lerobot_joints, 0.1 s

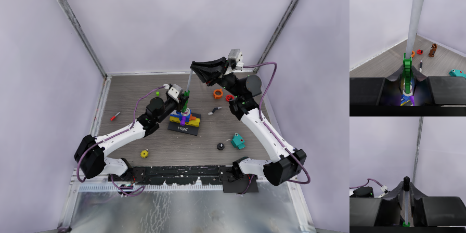R joints 24 71 71 34 -36 15, 295 -54 515, 37 81 45, 89 -45 9, 14. L joints -48 78 53 26 -3 1, 316 -24 298, 71 -70 1, -70 -71 -2, 16. Camera -164 11 956, 49 2 -87, -1 -100 -3
{"right_j1.pos": 24.0, "right_j2.pos": 71.3, "right_j3.pos": 71.1, "right_j4.pos": 34.1, "right_j5.pos": -36.1, "right_j6.pos": 15.3, "right_grip.pos": 16, "left_j1.pos": -47.6, "left_j2.pos": 77.7, "left_j3.pos": 52.7, "left_j4.pos": 26.3, "left_j5.pos": -3.1, "left_j6.pos": 1.3, "left_grip.pos": 18}

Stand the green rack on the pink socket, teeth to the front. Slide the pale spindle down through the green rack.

{"right_j1.pos": 24.0, "right_j2.pos": 71.4, "right_j3.pos": 70.9, "right_j4.pos": 34.2, "right_j5.pos": -36.0, "right_j6.pos": 15.3, "right_grip.pos": 0, "left_j1.pos": -47.1, "left_j2.pos": 77.9, "left_j3.pos": 52.8, "left_j4.pos": 26.6, "left_j5.pos": -2.8, "left_j6.pos": 0.5, "left_grip.pos": 0}
